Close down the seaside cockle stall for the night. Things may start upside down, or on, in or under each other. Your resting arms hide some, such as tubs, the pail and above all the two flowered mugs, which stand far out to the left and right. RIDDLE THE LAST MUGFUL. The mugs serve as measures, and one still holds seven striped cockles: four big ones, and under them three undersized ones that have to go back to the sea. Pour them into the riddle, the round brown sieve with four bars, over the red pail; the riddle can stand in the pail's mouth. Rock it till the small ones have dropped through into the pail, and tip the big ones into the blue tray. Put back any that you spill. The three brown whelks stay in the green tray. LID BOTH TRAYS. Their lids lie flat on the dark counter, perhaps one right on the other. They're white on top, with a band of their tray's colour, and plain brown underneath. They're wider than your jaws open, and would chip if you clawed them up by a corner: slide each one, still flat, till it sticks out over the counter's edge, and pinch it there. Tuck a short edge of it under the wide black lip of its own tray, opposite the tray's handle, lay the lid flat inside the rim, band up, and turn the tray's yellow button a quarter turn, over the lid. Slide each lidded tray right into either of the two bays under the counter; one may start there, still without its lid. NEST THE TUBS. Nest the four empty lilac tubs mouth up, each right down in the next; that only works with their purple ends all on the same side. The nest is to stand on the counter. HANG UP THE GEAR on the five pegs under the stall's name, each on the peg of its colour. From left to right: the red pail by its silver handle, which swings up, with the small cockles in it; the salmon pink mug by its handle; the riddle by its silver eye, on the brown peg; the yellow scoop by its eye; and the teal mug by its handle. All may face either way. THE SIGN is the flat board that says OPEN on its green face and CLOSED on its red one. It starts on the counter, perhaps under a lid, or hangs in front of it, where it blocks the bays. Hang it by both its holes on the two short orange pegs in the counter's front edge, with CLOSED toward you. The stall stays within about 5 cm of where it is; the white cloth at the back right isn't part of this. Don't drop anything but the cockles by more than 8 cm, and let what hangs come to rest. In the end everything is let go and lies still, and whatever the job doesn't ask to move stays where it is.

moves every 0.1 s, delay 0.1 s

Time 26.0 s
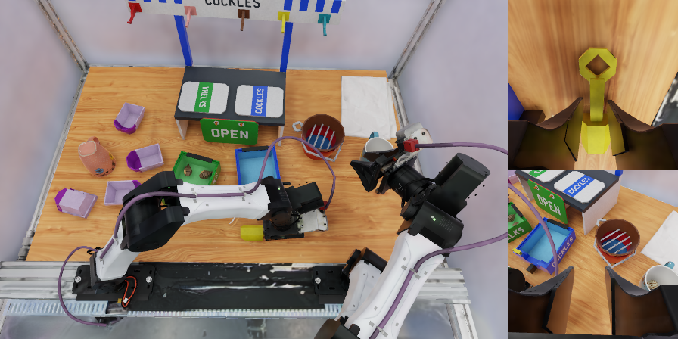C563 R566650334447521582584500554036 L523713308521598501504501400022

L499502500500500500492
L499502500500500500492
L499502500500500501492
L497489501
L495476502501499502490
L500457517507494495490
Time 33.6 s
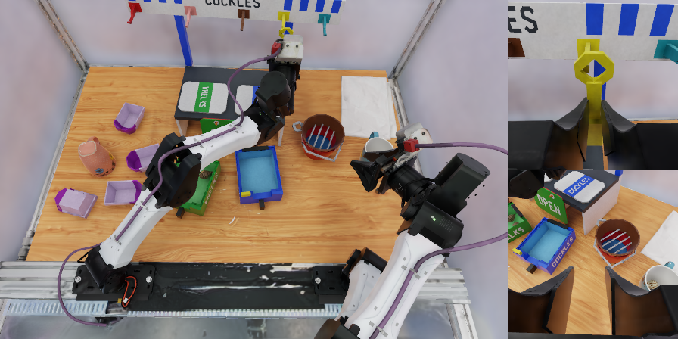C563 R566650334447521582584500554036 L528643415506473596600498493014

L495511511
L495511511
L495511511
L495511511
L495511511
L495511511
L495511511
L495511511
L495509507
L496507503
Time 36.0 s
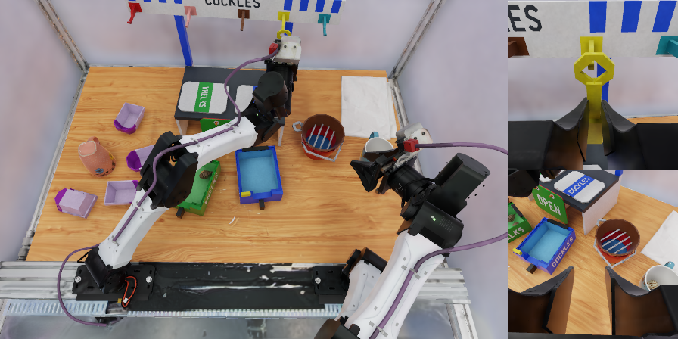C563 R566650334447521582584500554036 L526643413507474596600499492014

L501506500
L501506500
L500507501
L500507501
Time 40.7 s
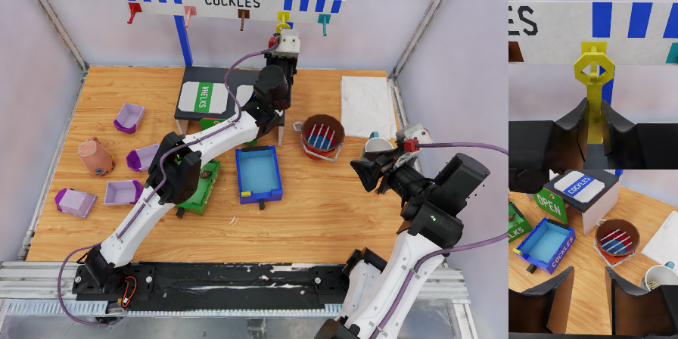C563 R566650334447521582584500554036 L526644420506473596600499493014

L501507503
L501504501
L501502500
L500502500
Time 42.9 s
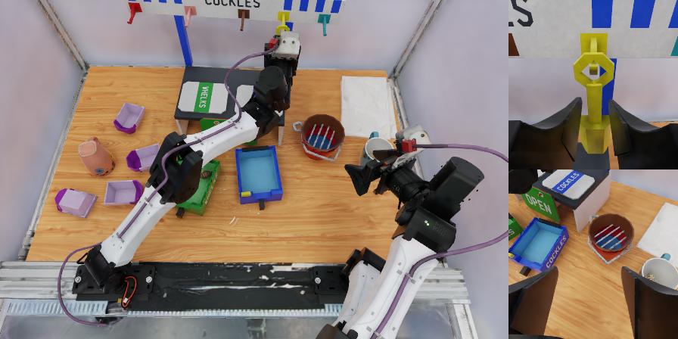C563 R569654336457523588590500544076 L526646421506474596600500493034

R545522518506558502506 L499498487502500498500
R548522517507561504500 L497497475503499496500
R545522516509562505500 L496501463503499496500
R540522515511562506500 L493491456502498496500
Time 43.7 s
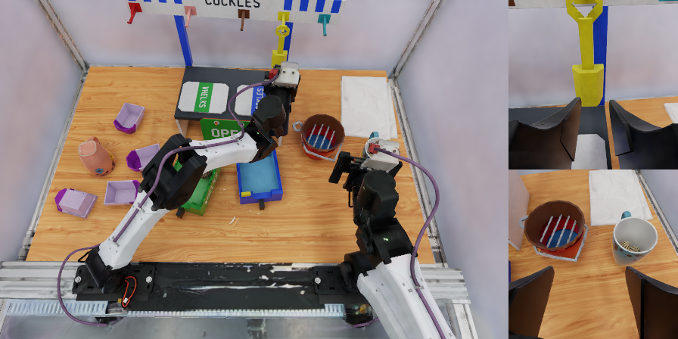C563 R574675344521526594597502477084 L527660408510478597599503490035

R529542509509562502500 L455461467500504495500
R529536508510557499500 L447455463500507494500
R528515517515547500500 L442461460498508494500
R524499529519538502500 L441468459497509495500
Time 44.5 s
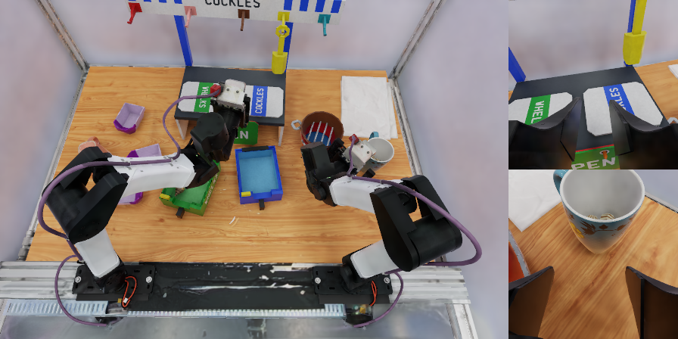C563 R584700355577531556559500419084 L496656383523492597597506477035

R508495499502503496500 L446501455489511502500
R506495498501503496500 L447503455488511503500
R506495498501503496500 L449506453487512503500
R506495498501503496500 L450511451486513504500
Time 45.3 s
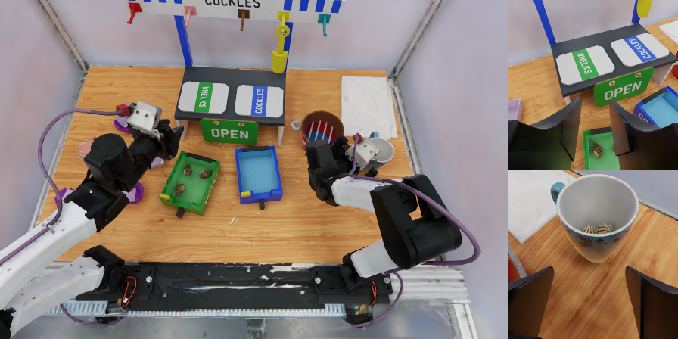C563 R586699356579528555557501418084 L458652356540508591591504459035

R502500497 L465515440485523502500
R501501498 L468514438486525501500
R500501499 L463505447490519501500
R500502499 L460493454495514500500
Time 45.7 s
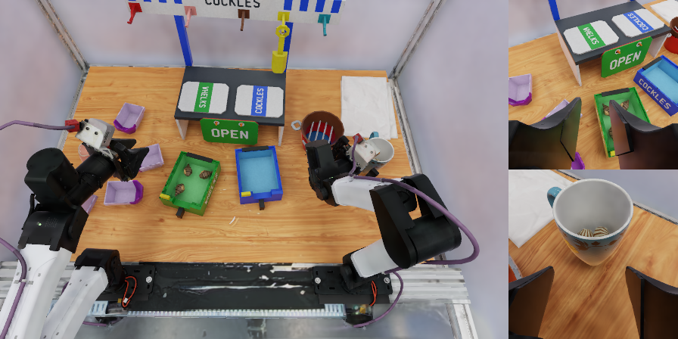C563 R587698355580526554555501417084 L440654342547517586588499452035

L464487466498509501500
L471486476500507503500
L491492484500509502500
L506496489501511500500
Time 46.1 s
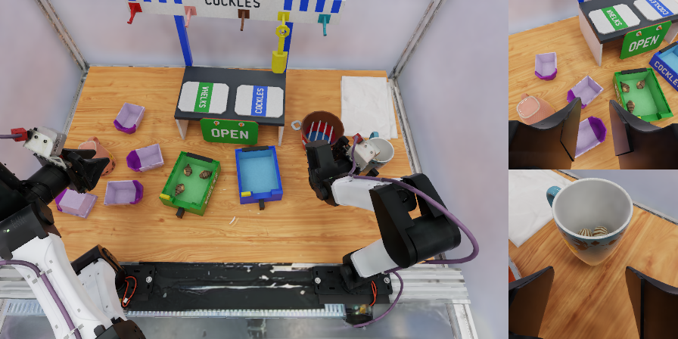C563 R587698355580526553555500417084 L421651335542522588590499457035

L513497491502509500500
L512494493503507501500
L509494496502505501500
L507493496502504501500
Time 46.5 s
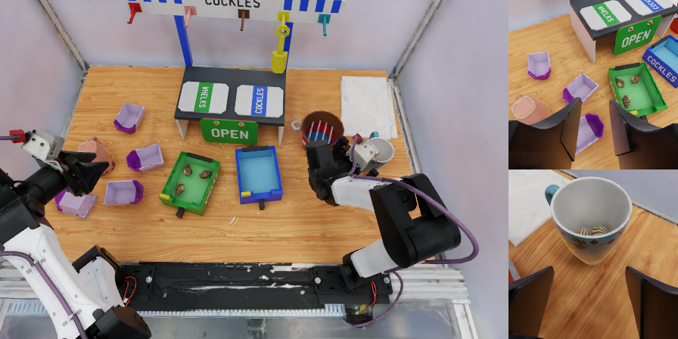C563 R587699355581526553555499417084 L422652333548522585587499451035

L505494497502503501500
L503495498
L502498499
hold
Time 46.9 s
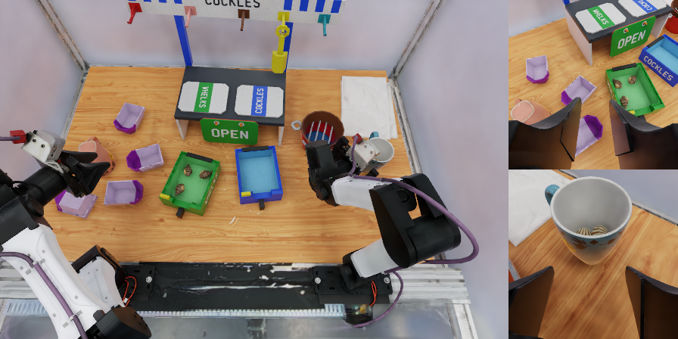C563 R587699355581526553555499417084 L424650332550521584586500448035

hold
hold
R505497512504495501500
R510494523507490502500
R518499522505491502500
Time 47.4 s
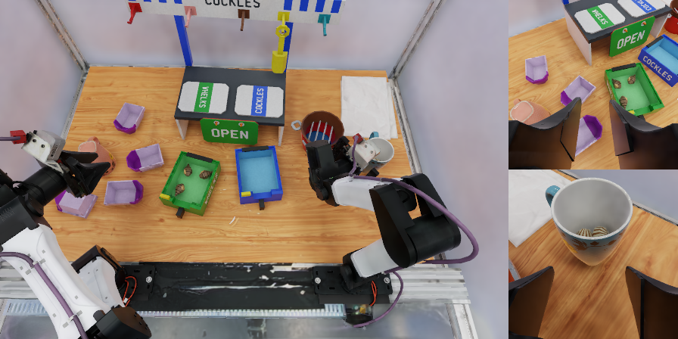C563 R588699355580526554556500417084 L424650332551521584586500448035

R518501521503491501500
R512500518502492500500
R509500516502493500500
R508500515502495500500
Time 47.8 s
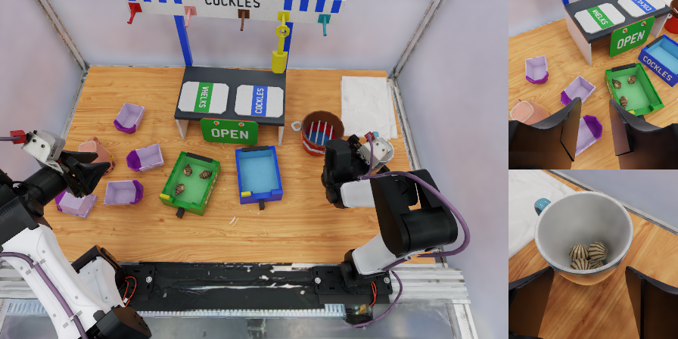C563 R595701359579527556558500418084 L424650332551521584586500448035

R507499514502496500500
R506499513502496500500
R503497512503496500500
R504495512503497500500
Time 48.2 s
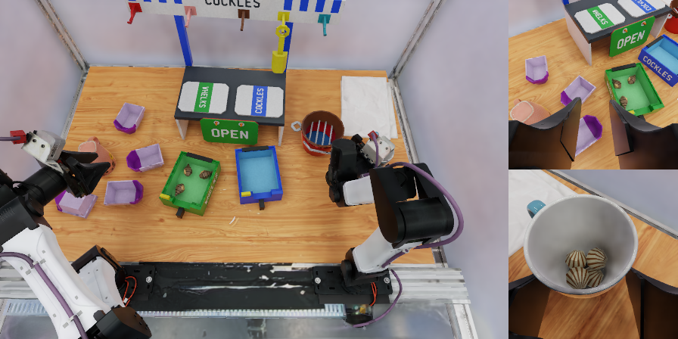C563 R598703360578527556558499419084 L424650332551521584586500448035

R505496511503498500500
R506496511503498500500
R505496511503498500500
R503494511503498500500
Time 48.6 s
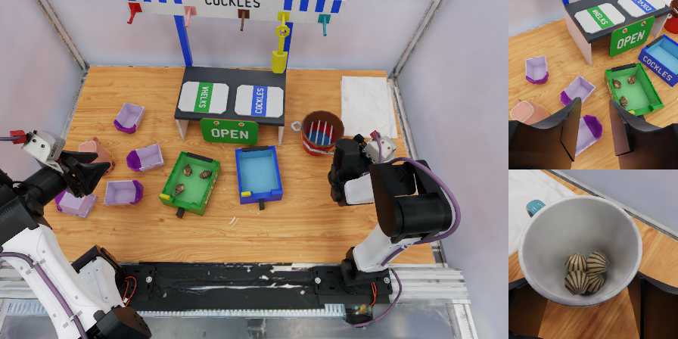C563 R600704361578528556558499419084 L424650332551521584586500448035

R501492511503498499500
R500491510503498499500
R499491510503498500500
R499491510504498500480
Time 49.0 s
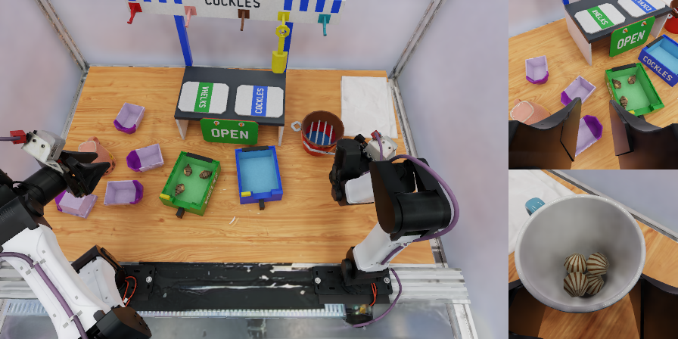C563 R601705361578528555558498419084 L424650332551521584586500448035

R499491510504498500480
R499491509504498500485
R499492508504499500489
R499492507504499500489
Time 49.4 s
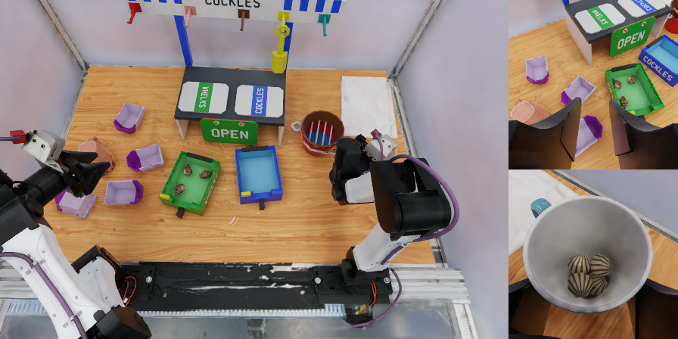C563 R601704362578528556559497420075 L424650332551521584586501448035

R500492507505500500489
R500493505504500500490
R500494504504501500490
R500496502
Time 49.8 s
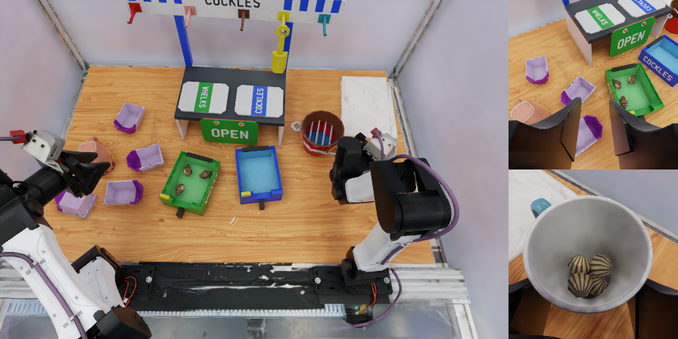C563 R600703363577527558560499420075 L424650332551521584586501448035

R501497501
R501499499
hold
hold
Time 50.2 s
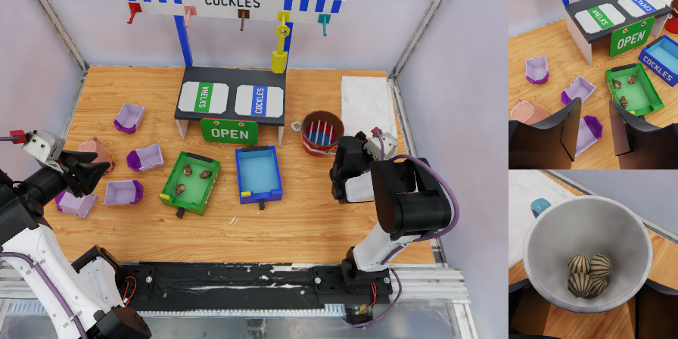C563 R600703364577526558560501420075 L424650332551521584586501448035

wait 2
R499496494494499500490
R498492488488498501490
R483482483486491505490
R468473481487483510490
R448475475487473518490
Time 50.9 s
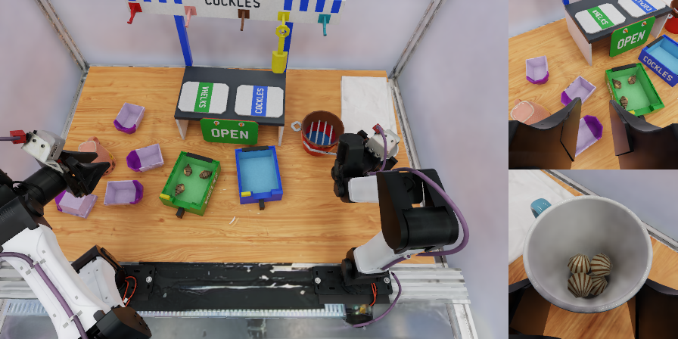C563 R600698362576530558562497421075 L424650332550521584586501448035

R433485469485466523490
R423494467483463526490
R420498466481462528490
R418497474481461529490
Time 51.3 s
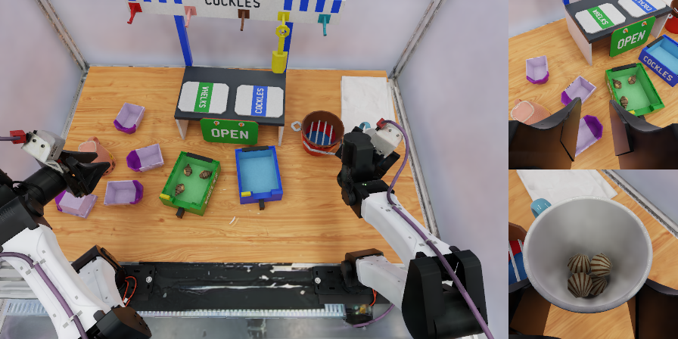C563 R584684356550542576581509442075 L424650332550521584586501448035

R417493481483460530490
R418493494485461530490
R418494504487460531490
R425500518487463530490
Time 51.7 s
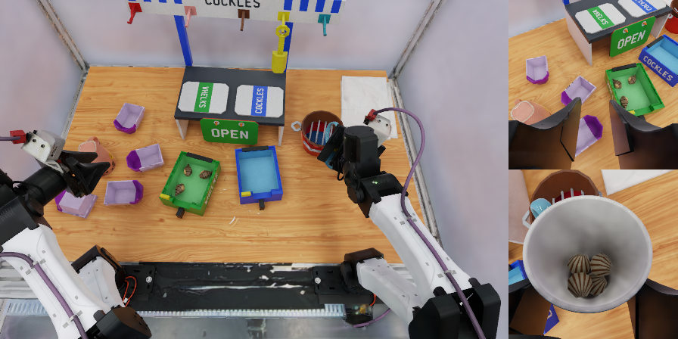C563 R564679354510558581592526470075 L424650332550521584586501448035

R432506527488466529490
R450509526489475523490
R464507524493482517490
R474496514499487512490
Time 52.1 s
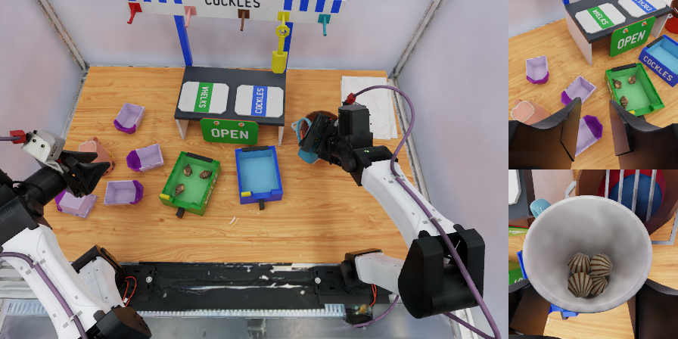C563 R549685361478570568590542486075 L424650332550521584586501448035

R481489509502491509490
R485486504504493507490
R488487502504494506490
R489489502503494505490
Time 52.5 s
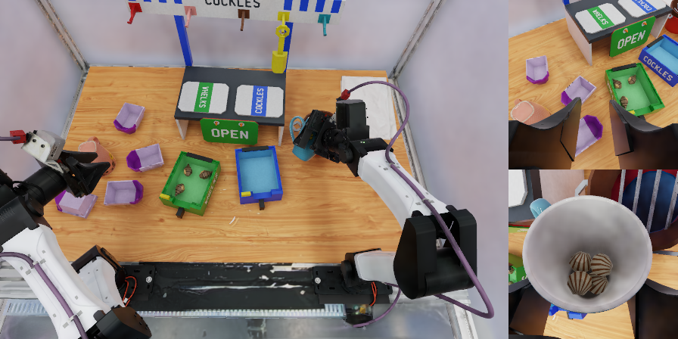C563 R546686364472570566588546489075 L424650332550521584586501448035

R489489501503494505490
R490490501502495505490
R493492501502496503490
R496495500501497502490
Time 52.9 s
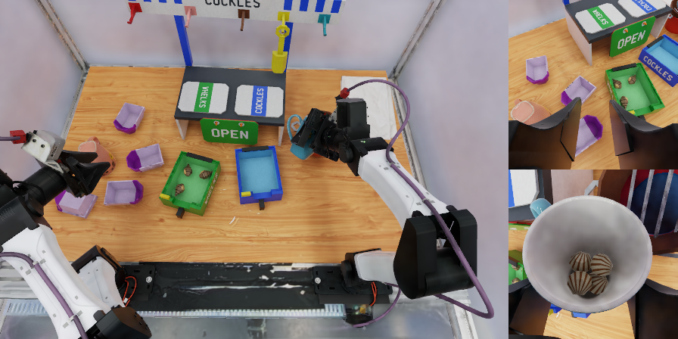C563 R544684364468568566587549492075 L424650332550521584586501448035

R498498500
hold
hold
hold
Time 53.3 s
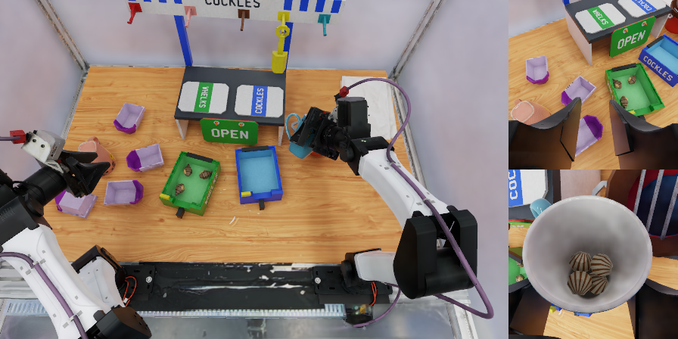C563 R543683364465567566586551494075 L424650332550521584586501448035

hold
R497501496492502506490
R493502492484503513490
R492502493479504518490
R491507491474505521490
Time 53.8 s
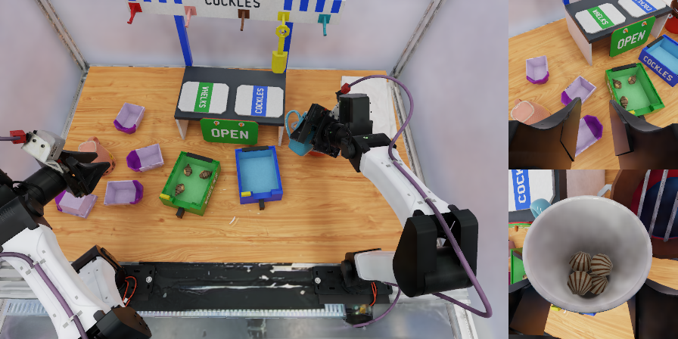C563 R542680366462566565583555493075 L424650332550521584586501448035

R492511489472505521490
R491511487472504520490
R491508487474503519490
R492506487475502518490
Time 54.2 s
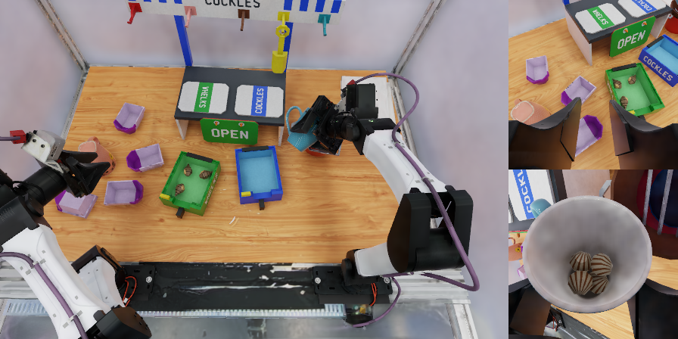C563 R542680368454570555573565479075 L424650332550521584586501448035

R494504486476500518490
R495503486476500519490
R496503485476499519490
R496503485476499519490
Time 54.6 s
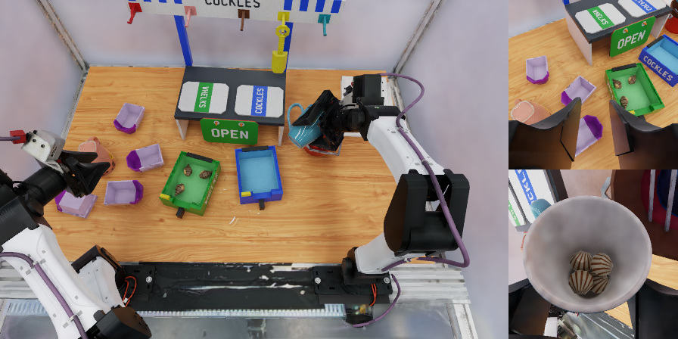C563 R542679370445570547564571469075 L424650332550521584586501448035

R496503484477499518490
R495502484478499517490
R494501483479499516490
R493500483480499516490
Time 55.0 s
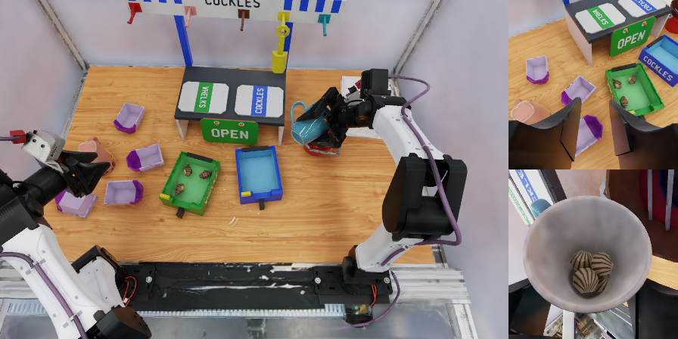C563 R544678371438568539556573461075 L424650332550521584586501448035

R493500482480498516490
R493500482479499516490
R493499482479499516490
R493498482479499516490
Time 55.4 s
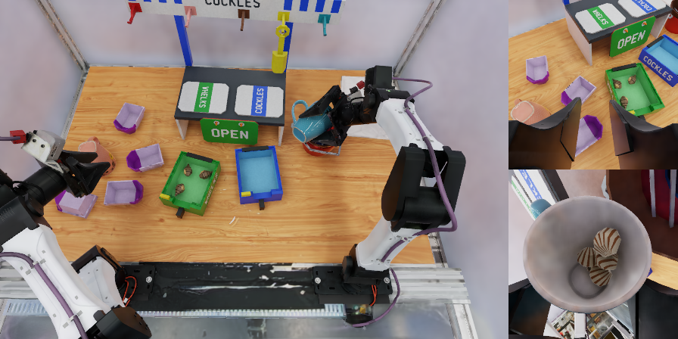C563 R545677372433565534550575456075 L424650332550521584586501448035

R493497481479498517490
R493496481479498517490
R493496481478498518490
R492495480478498518490
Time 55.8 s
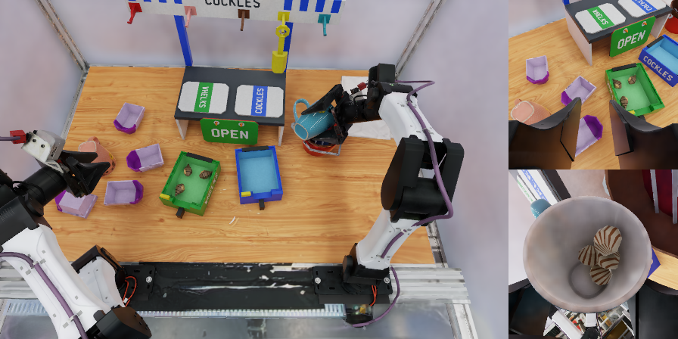C563 R546676373428562529544574450075 L424650332550521584586501448035

R492494480479498518490
R492493480479498518490
R492492481479498518490
R493491483479498518490
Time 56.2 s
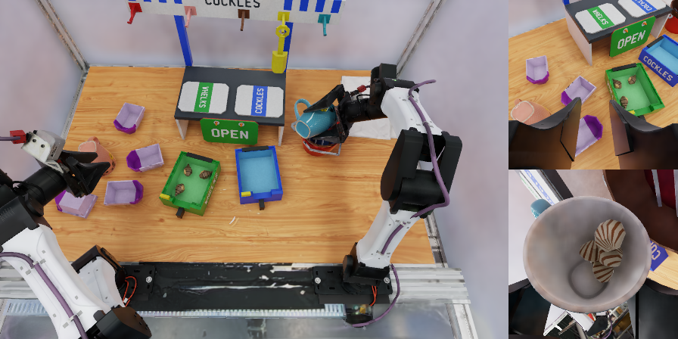C563 R546675373423559524538573444075 L424650332550521584586501448035

R493491483479499518490
R494491483479499518490
R494491483479499518490
R494491485480499518490
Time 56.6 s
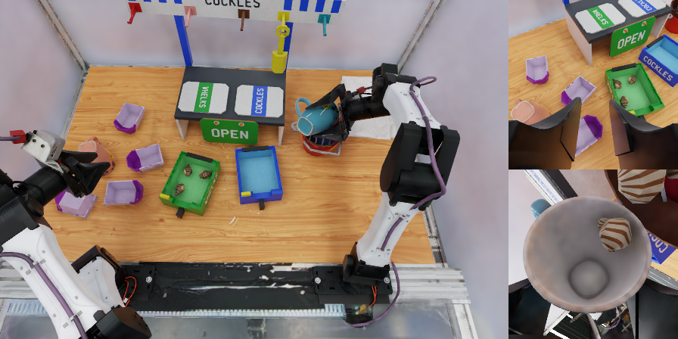C563 R547674374418554520533572439075 L424650332550521584586501448035

R493493484482500516490
R492494482483500514490
R491494482484500512490
R492494482484500511490
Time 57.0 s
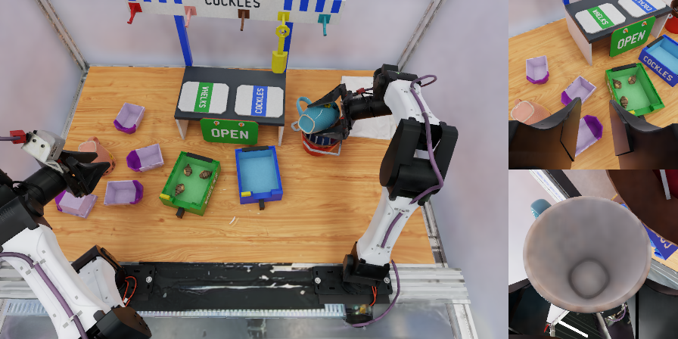C563 R547673375416551517530572437075 L424650332550521584586501448035

R492495483485500511490
R492495483485500511490
R493496484486500510490
R494497486487500508490
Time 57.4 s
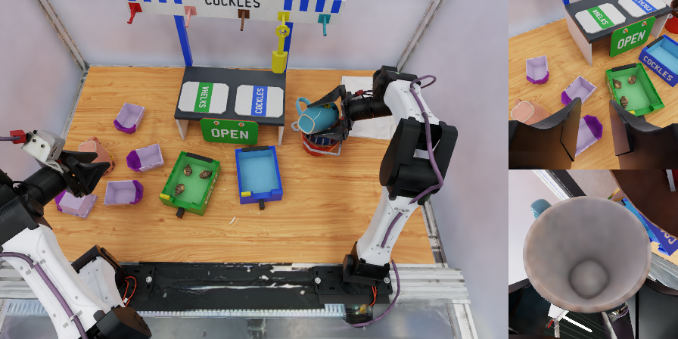C563 R547672374414548516528571435075 L424650332550521584586501448035

R496499488489500505490
R497499490492500503490
R498500492494500501490
R499501495496500501490
